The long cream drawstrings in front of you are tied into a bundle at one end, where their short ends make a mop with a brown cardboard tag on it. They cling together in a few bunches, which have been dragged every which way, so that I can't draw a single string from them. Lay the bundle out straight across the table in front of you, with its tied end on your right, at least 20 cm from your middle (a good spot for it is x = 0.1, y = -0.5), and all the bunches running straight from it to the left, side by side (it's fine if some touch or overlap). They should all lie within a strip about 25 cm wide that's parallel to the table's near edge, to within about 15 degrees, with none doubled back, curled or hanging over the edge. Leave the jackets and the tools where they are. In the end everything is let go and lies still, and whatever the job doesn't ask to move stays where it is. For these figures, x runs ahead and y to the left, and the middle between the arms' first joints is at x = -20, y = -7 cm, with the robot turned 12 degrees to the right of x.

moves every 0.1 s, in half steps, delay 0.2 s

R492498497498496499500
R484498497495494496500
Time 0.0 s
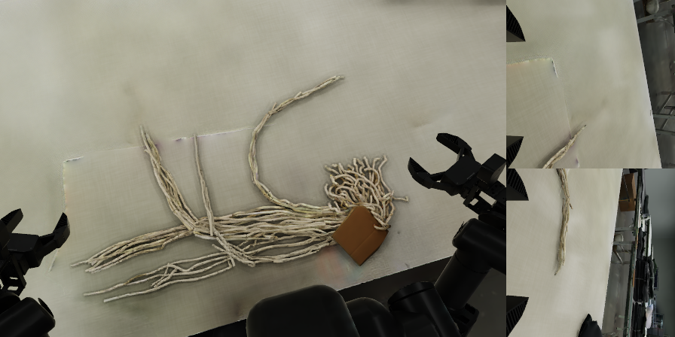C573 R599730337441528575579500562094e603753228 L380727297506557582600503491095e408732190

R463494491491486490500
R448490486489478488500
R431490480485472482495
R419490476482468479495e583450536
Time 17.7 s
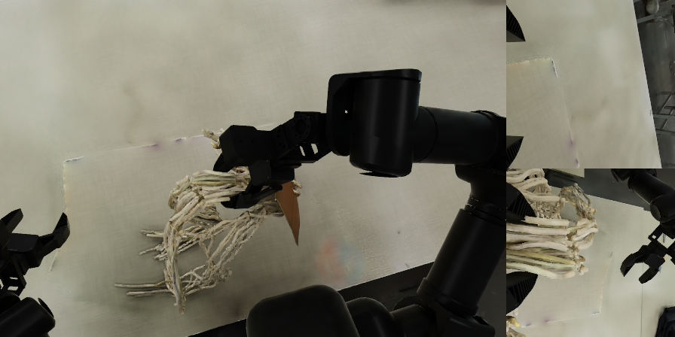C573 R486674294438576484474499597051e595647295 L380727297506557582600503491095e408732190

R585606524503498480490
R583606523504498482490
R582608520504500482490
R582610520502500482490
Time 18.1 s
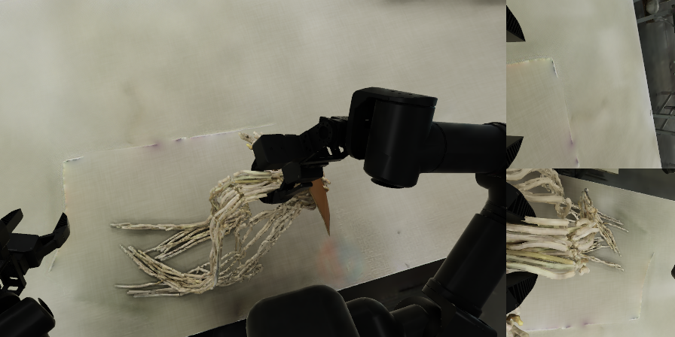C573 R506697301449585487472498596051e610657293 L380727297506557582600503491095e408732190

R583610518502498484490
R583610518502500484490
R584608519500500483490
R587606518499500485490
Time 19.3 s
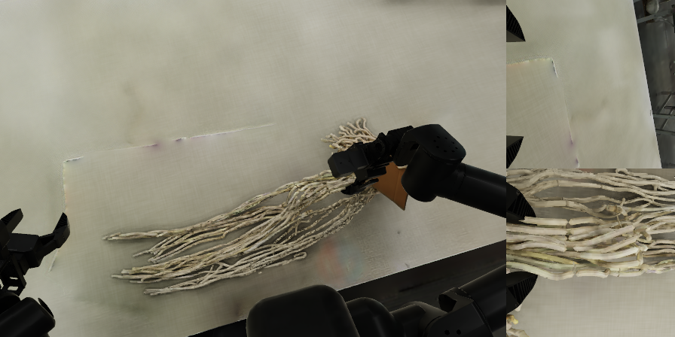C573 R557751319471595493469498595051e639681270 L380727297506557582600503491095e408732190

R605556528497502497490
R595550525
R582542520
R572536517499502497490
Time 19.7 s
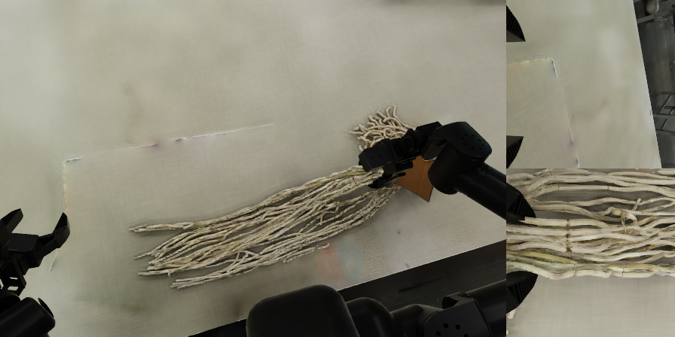C573 R578762325473596492468499595050e644684262 L380727297506557582600503491095e408732190

R557530512499500497464
R546526508496500499480
R530520504496502499492
R519516500
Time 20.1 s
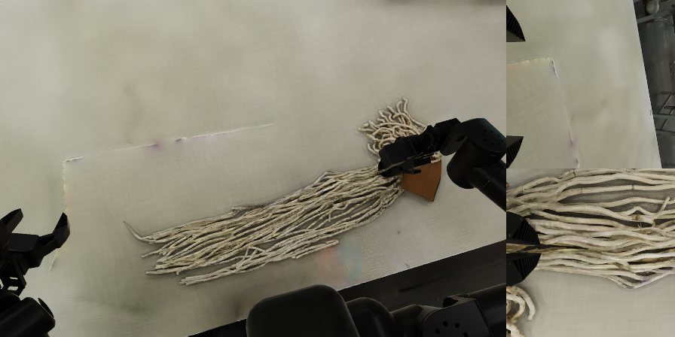C573 R591768330473596492467498594004e645685260 L380727297506557582600503491095e408732190

R508510496
R504508495
R502508494
R502508494
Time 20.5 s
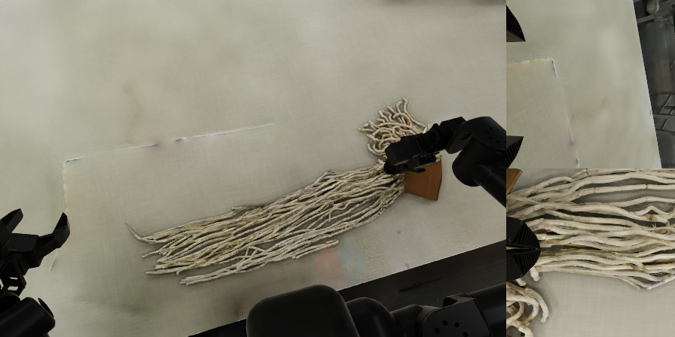C573 R594769331473596492468499595000e645685260 L380727297506557582600503491095e408732190

R502508494
R501506496
R501504498
hold
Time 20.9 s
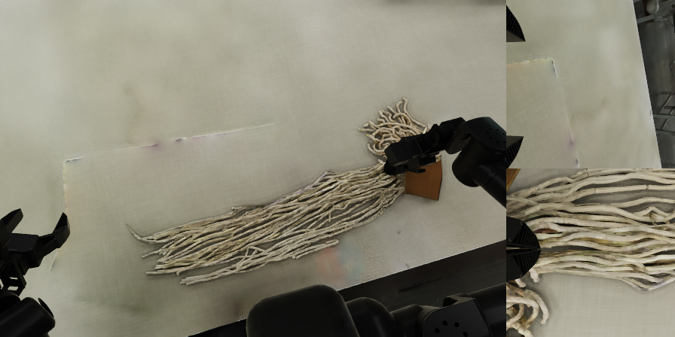C573 R594769330474596491468500595000e645685260 L380727297506557582600503491095e408732190

hold
hold
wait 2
R504486499500500500514
R508472501500500500508
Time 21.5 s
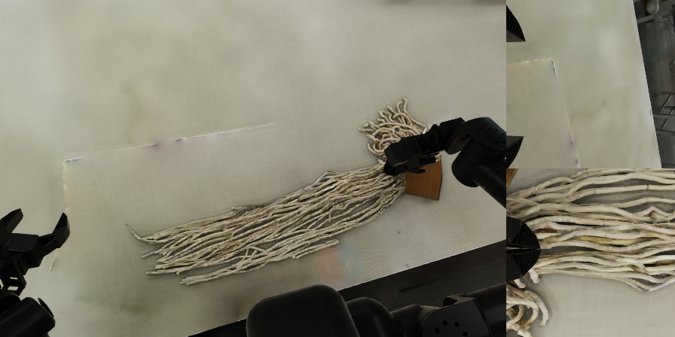C573 R594770330474596491468500595000e645685260 L380727297506557582600503491095e408732190

R516434510502500501525
R520406516503500503520
R513382528500500511540
R510372533499500515535
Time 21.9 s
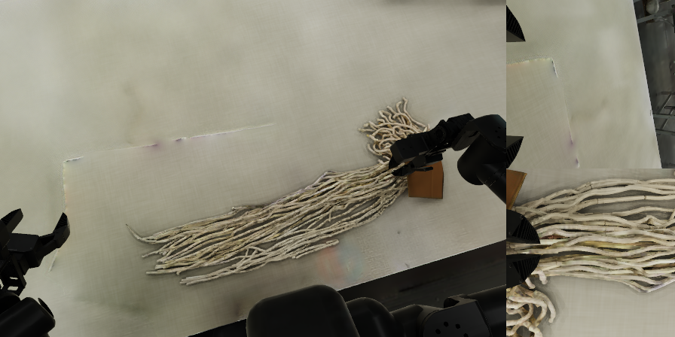C573 R598759330474596490468501595021e645685259 L380727297506557582600503491095e408732190

R506388538501500515540
R501408534499502515528
R500438523499502510523
R498458516502500507512
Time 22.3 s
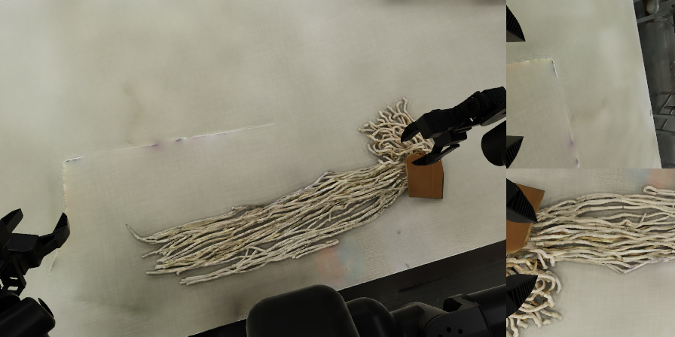C573 R599738335464592486468501595067e645683260 L380727297506557582600503491095e408732190

R500478506501500504506
R499488504
R499494502
R497494501
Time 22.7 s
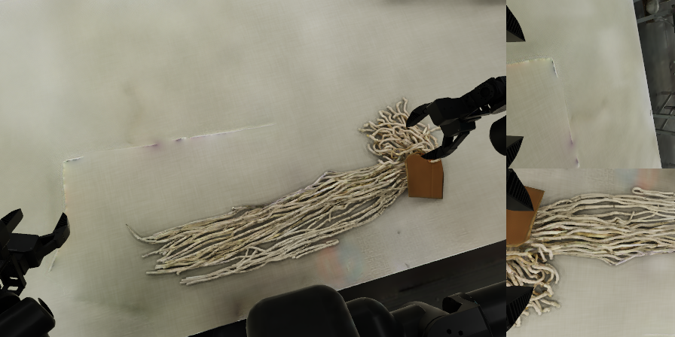C573 R599734337462591487468501595079e644682262 L380727297506557582600503491095e408732190

R497494501
R497492501
R497494501
hold
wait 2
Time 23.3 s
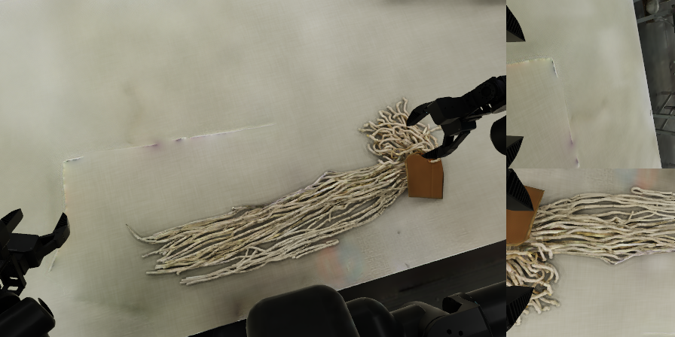C573 R599733337461591487468500595079e644682262 L380727297506557582600503491095e408732190

hold
hold
hold
hold
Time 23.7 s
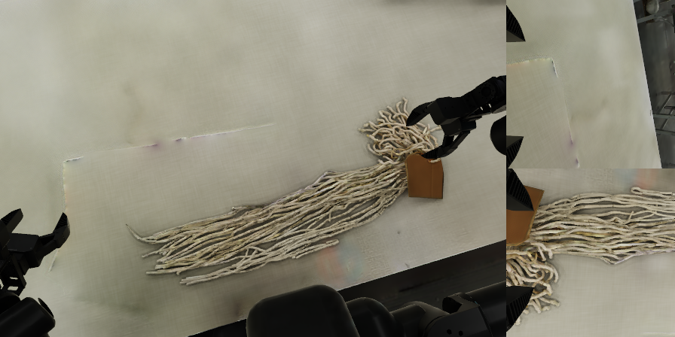C573 R599733337461591487468500595079e644682262 L380727297506557582600503491095e408732190

hold
hold
hold
hold
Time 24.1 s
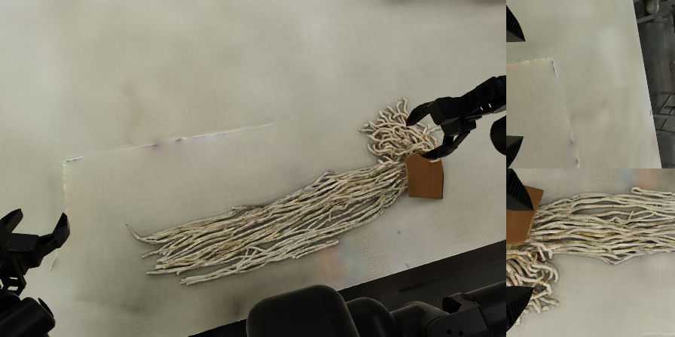C573 R599733337461591487468500595079e644682262 L380727297506557582600503491095e408732190

hold
hold
hold
hold
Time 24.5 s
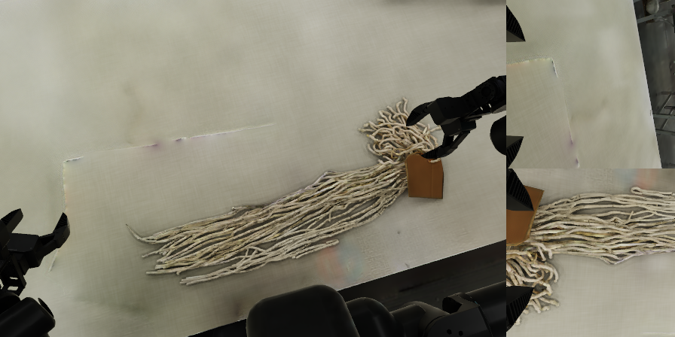C573 R599733337461591487468500595079e644682262 L380727297506557582600503491095e408732190

done
